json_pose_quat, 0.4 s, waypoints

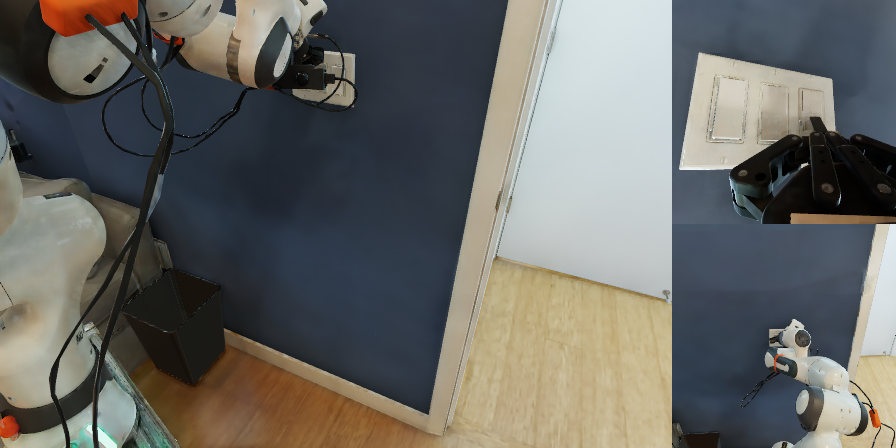R 651 185 416, 66 49 -57, -60 80 -1, 0. Camera 21 -540 636, 59 58 -55, 70 -72 -1
{"arm": {"position": [0.651, 0.185, 0.416], "rotation": [0.441, -0.281, 0.840, 0.143], "gripper": 0.000}}

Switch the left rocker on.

{"arm": {"position": [0.651, 0.188, 0.416], "rotation": [0.436, -0.277, 0.844, 0.146]}}
